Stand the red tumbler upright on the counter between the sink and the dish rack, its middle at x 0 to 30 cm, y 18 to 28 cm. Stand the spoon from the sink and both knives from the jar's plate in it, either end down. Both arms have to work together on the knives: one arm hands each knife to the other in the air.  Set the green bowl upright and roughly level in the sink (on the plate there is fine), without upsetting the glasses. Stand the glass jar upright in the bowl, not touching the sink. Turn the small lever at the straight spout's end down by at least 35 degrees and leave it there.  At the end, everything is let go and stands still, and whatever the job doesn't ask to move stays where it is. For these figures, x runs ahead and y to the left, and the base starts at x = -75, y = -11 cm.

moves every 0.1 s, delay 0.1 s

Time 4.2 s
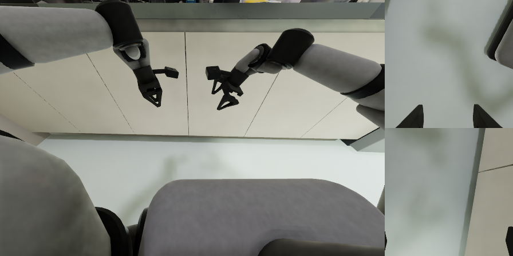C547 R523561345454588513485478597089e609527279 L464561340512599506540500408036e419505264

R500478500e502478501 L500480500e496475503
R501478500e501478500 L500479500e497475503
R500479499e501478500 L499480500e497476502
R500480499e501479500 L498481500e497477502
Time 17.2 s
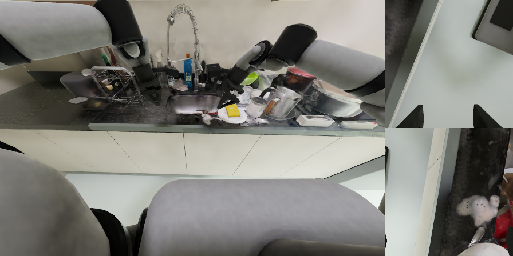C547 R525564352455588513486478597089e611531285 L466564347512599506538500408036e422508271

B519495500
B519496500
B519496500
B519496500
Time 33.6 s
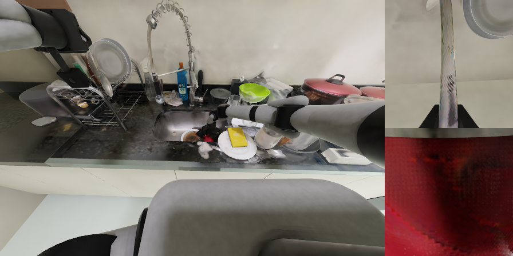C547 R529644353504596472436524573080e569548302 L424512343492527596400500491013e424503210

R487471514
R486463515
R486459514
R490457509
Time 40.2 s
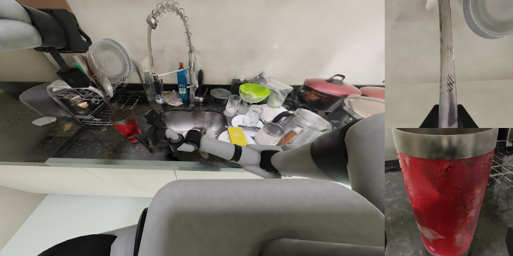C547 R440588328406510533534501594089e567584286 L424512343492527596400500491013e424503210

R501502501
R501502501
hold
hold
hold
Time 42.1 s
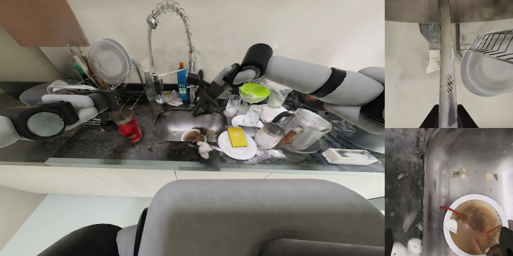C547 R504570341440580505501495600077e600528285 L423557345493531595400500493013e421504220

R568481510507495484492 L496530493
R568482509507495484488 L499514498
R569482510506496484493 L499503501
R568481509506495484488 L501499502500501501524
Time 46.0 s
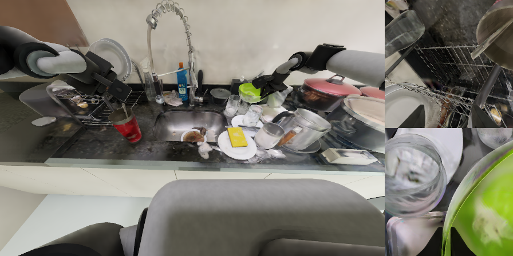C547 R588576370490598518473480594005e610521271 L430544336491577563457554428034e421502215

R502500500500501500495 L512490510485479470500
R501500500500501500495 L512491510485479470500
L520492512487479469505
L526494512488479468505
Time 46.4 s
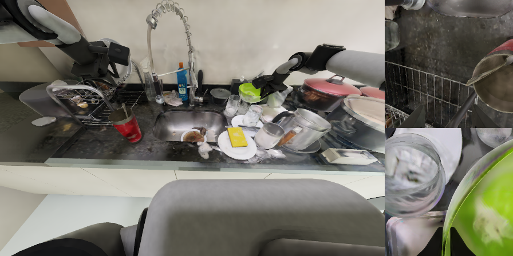C547 R588576371490598518474480594005e610521271 L433540340510588547506547412035e420498226

R500489500 L541498513492479468513
R500478500 L550499514496478468511
R500472499 L560502514500478469518
R499467501 L564503515502478470514
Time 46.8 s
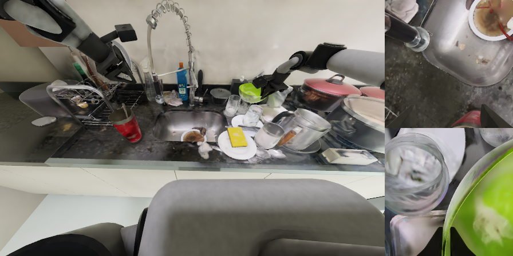C547 R589574370490598516474481595005e610520271 L449539345535581548553526419050e419497234

R499475502 L557504512501482474516
R499487501 L548505509500485478510
R499495500 L533502507501489485509
R499496499e497492500 L526502504500493490505
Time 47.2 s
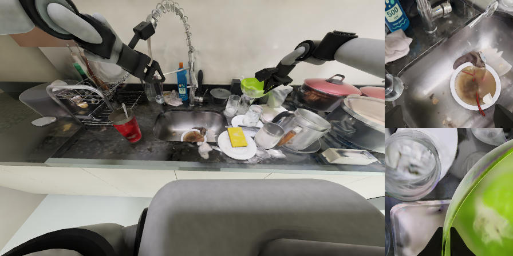C547 R589568370491598518474480595005e609518271 L468541350545565561577505437068e419498240

R499496499e497492500 L513499503500497494500
R497492501 L508499501
R497492503 L504499500
R498497500 L504498500
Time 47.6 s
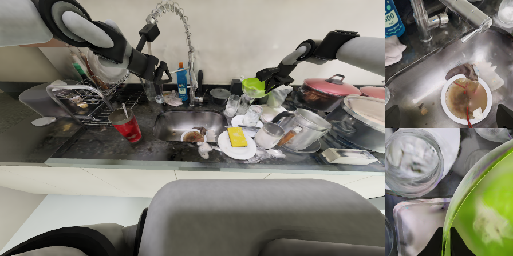C547 R590567370491598517475481595005e609517271 L472541351546562564581501441071e419498242

L504499500
L504499500
L504499499
L502499500
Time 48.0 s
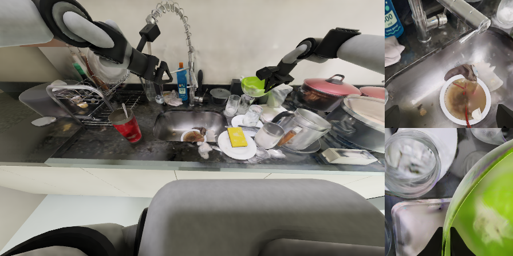C547 R589566370490598518475480595005e609517271 L473541351547562563580500440071e419498242

hold
hold
hold
hold
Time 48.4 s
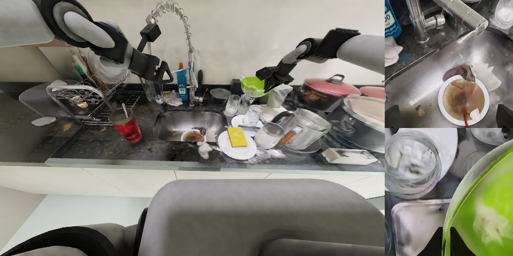C547 R589567370490598518475480595005e609517270 L473541351547562563580500440071e419498242

R493499494500494500495
R485498487500489500495
R473498475500481500495
R466497467500476500495
R459501466500473500495
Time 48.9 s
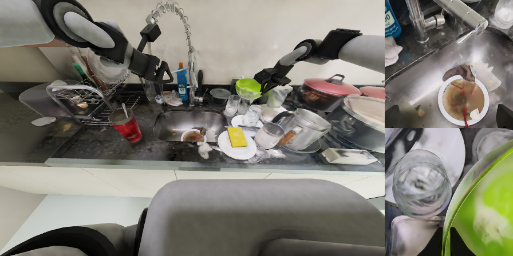C547 R580567363486598515456480587005e610516268 L473541351547562563580500440071e419498242

R457505469500472500495
R451519480500472500495
R447531491500473500495
R445543501499476500495
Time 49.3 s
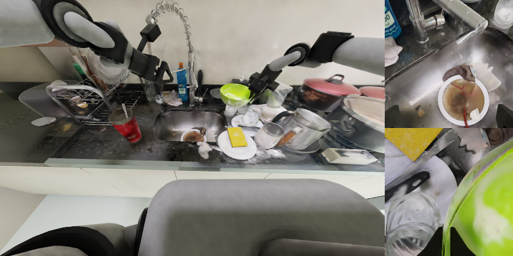C547 R562569354481598510425479563005e609517268 L474541351547562563580500440071e419498242

R446549506498478500495
R449549511499480500495
R447548510499480500495
R448549510499483501495
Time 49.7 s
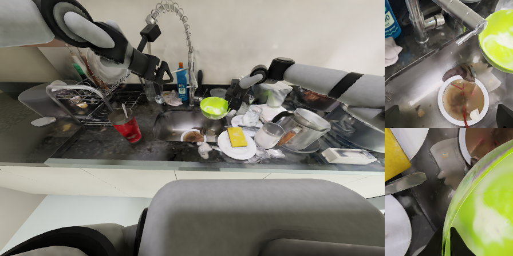C547 R542588356480598503409480538005e602530283 L473541351547562563580500440071e419498242

R450548511499487501495
R455552511499492501495
R456554511499494501495
R459555510499497501495
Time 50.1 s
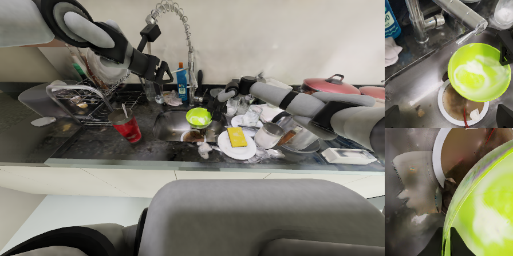C547 R524608361480598500405481523005e588545295 L473541351547562563580500440071e419498242

R460555509
R472549505
R483544501
R494535499
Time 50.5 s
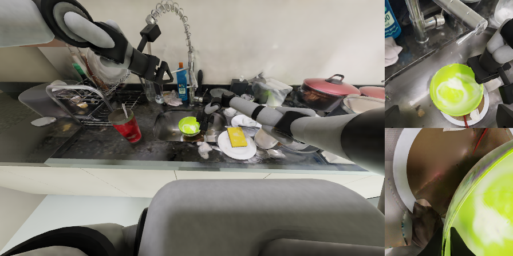C547 R512628365480598499404480521005e574557300 L473541351547562563580500440071e419498242

R498529499
R498521498
R497516499
R499509499
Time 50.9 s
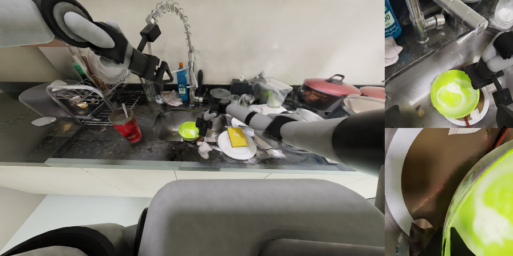C547 R512639365480598499404480521005e569562300 L473541351547562563580500440071e419498242

R499504499
R500501499500500500527
R500501499500500500527
R500502499500500500521
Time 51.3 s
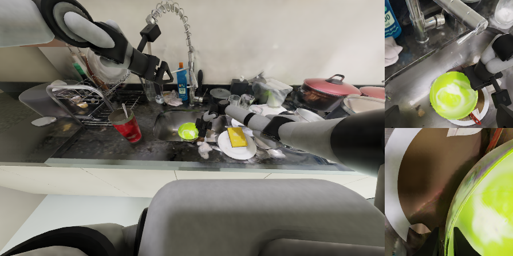C547 R511640365479598499404480521019e568562300 L473541351547562563580500440071e419498242

R501502499
hold
hold
hold
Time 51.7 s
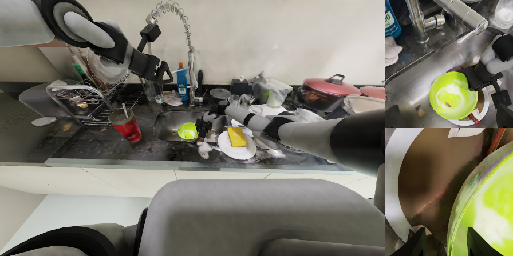C547 R512641365479598498404480521031e569562300 L473541351547562563580500440071e419498242

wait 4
R504485500
R507471501
R514457501499505499500
R518449502498510498500
R519452497495519498500
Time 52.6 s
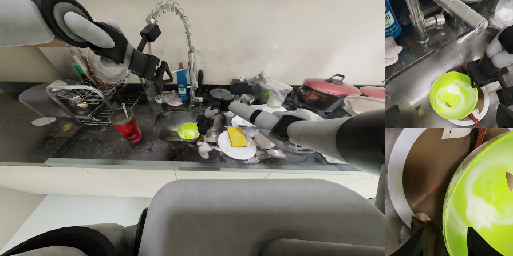C547 R513629364477597497406479525031e575559299 L473541351547562563580500440071e419498242

R520460494492526498500
R521466489491528498500
R521466490491529497500
R520463490491529497500
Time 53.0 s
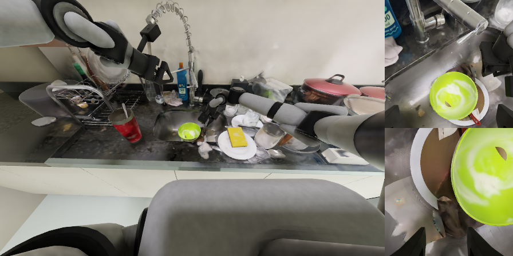C547 R519614361477597495421485559031e587551295 L473541351547562563580500440071e419498242

R518462490491528498500
R521463491491528499500
R524464492491529500500
R533463495494530502513
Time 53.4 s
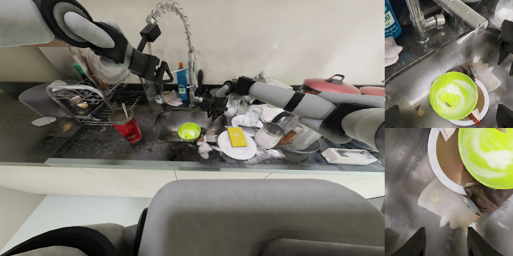C547 R525600358476597492451495587031e595542290 L473541351547562563580500440071e419498242

R541462498496530504513
R552462504499530506523
R558464505499530507517e526471468
R561466505500530508525e524472466
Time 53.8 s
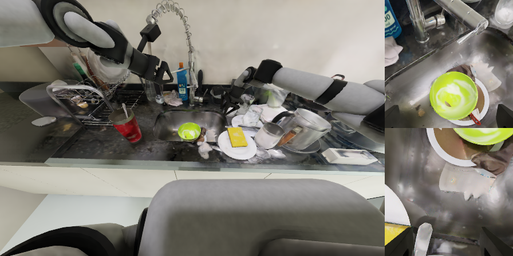C547 R541585357466594498491499600053e604533282 L473541351547562563580500440071e419498242

R561465504500530508517
R564468505501528507523
R566477503500526506515
R566500501499517504510
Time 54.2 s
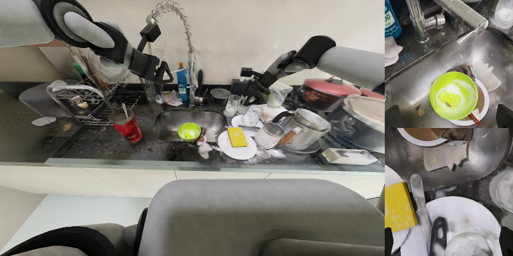C547 R565571360458589515530499595083e612524269 L473541351547562563580500440071e419498242

R567516500498509502500
R551521498498504501500
R535517497498502501500
R515506499
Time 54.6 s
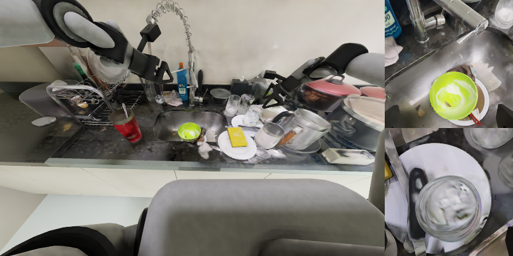C547 R588576360458589519542501591089e615522262 L473541351547562563580500440071e419498242

R505500500
hold
R500498499
hold
hold
R501498499
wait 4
R495507502
R491515503
R488521505
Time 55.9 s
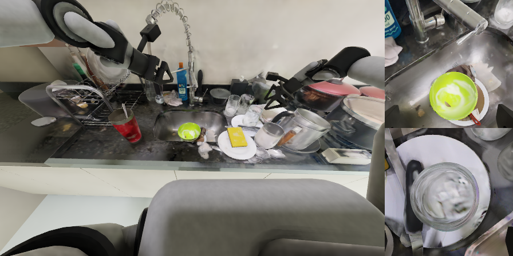C547 R589578361457588519542501591089e615523262 L473541351547562563580500440071e419498242

R487526505
R487524504
R489521504
R491518504
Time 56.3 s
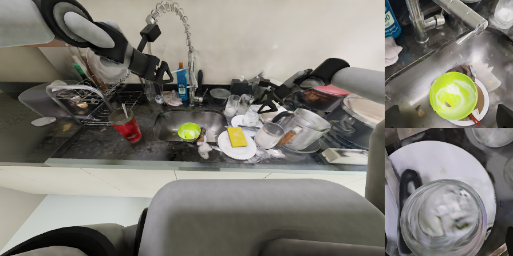C547 R585586362457588519542501591089e615527265 L473541351547562563580500440071e419498242

R492518504
R495512502
R498506500
R502502501500501499460
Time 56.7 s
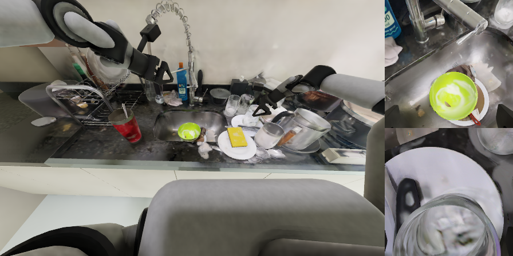C547 R582590363456588519541501591089e615530267 L473541351547562563580500440071e419498242

R501501501501501499460
R501501501500501499460
R501501501500501500460
R501501499500500500460
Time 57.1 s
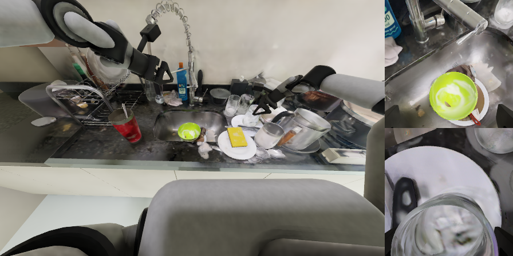C547 R582590364457588519541500591070e615530267 L473541351547562563580500440071e419498242

R500501499500500500460
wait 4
R500488499
R500475500
R496459500
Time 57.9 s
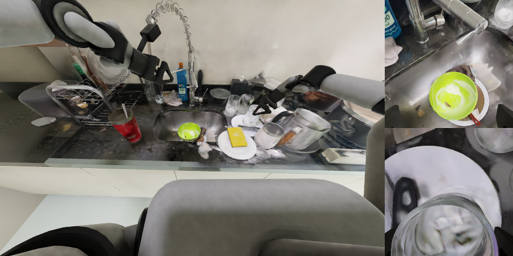C547 R582590363457588519542501591070e615529267 L473541351547562563580500440071e419498242

R489446502502498500490
R464452504503493500490
R444469502503490500490
R427486499502487501490
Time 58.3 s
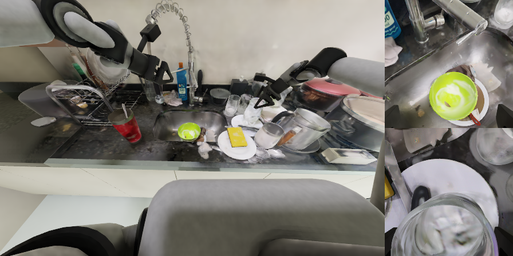C547 R576578363458589517540501592070e613526268 L473541351547562563580500440071e419498242

R426492497501487501490
R431493500502488500490
R431493502503489500490
R437508503503491500490
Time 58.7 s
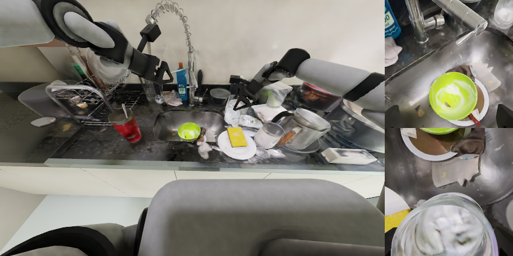C547 R548580360455589508524504597070e608531277 L473541351547562563580500440071e419498242

R444523502503493501490
R456541501502496501490
R465551502
R462548506
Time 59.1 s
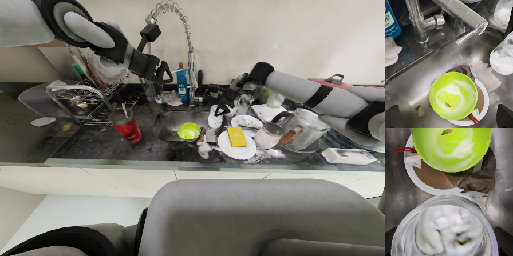C547 R528593361454588508517500599070e600541287 L473541351547562563580500440071e419498242

R452538510
R438516515e454526528
R431499520
R434498520
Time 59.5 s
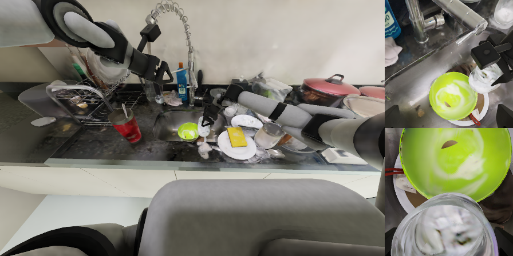C547 R511611364455589506518502598070e587553294 L473541351547562563580500440071e419498242

R441503518
R466514512
R484522506
R495523502
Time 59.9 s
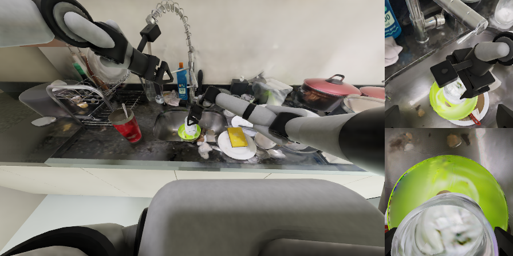C547 R493616369454588507516501599070e571558301 L473541351547562563580500440071e419498242

R500523502
R499514503
R496508503
R495499503
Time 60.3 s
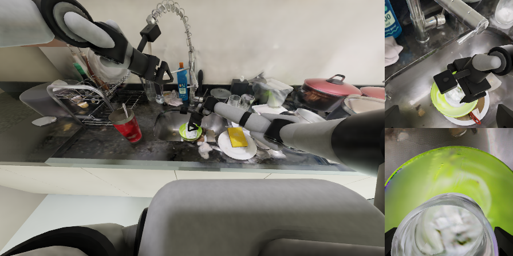C547 R494627369454589507517502599070e569563299 L473541351547562563580500440071e419498242

R498495504
R499494504501500500521
R499494503501500500521
R499494503501500500520
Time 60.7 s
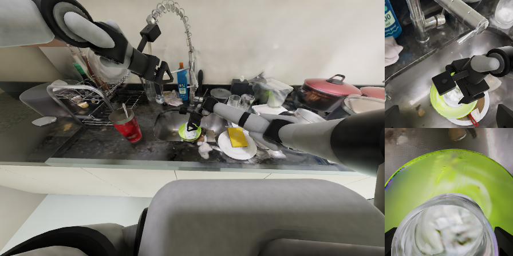C547 R493628369454588507516501599078e568563299 L473541351547562563580500440071e419498242

R499493504
R500495503
R499496501
R500497501
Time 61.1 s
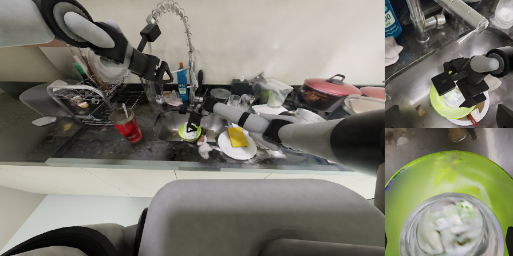C547 R492628369454588507516501599089e568563299 L473541351547562563580500440071e419498243

R500498501
R500497501
R500498501
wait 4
R507487499 L507500507503498499483
R513474498 L514501515506496497483
R526462495499500498500 L519504518507496496471
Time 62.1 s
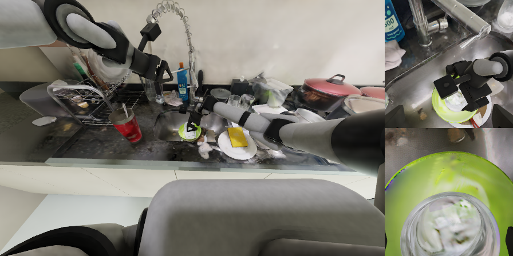C547 R493625369454588508516500599089e570562299 L474541353547559566581501442059e419499244

R536458492498501495500 L521505518506496495482
R549460487498501490500 L521504518506496495471
R556463482498500487500 L521504518506496496482
R560467480496501485500 L521507518505497496481
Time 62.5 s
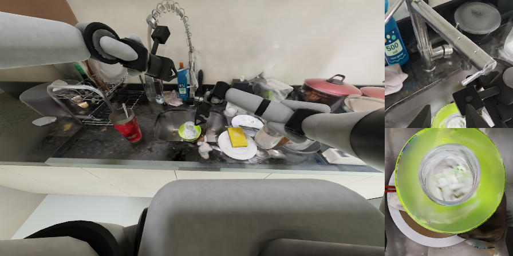C547 R508608366462592507517500599089e581550298 L482542361546549574585501447020e420501252

R562467481495502484500 L521508518505497496492
R563467485494503483493 L520511517503498498491
R563468487492505482493 L520512515
R566472491490508479483 L518514512
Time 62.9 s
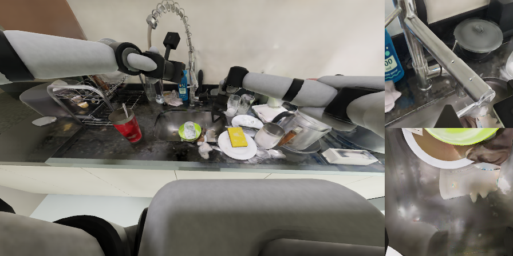C547 R531596358483599499519504598084e589532293 L490545368545543578586500450000e422504262

R569475495488510477487 L515516510e511501518
R568480497487511478481 L509518506e510499512
R563484498487510479488 L504519502
R553507495491505486491 L504510502
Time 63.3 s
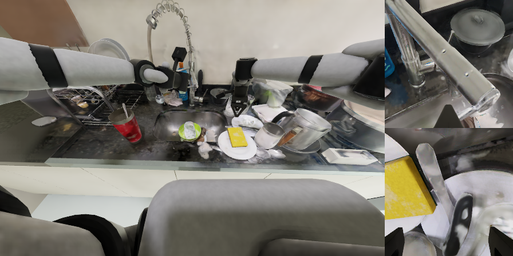C547 R560589356514597481536513593059e586517291 L494555370546544577586499450000e425506269

R546528493496502493500e503502498 L502514502
R535535491498501498500e507506497 L504517500
R528530490497502499500 L506515500
R511513497 L509512500e509497508
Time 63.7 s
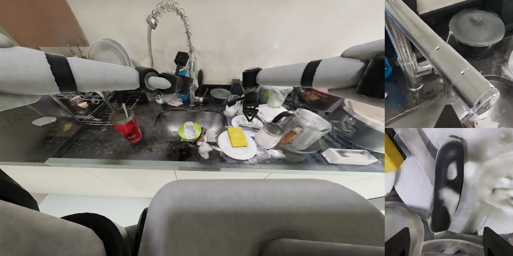C547 R577597354523594475540514590054e585516290 L496559371546542578586500450000e425508271

R503505498 L510512500e511495508
R500502498 L507507499
R500502499 L505495501
R501502499 L492488495
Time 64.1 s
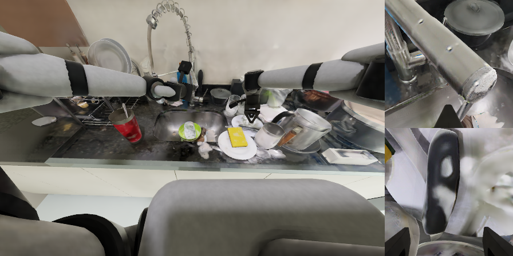C547 R579599353523594475540514590054e586517290 L498565371546544577586500449000e427508273

R500502498 L483484489
R500501499e495493500 L469477479500499500514
Re494492500 L459474473499498501507
R500497500 L457471465497498502515
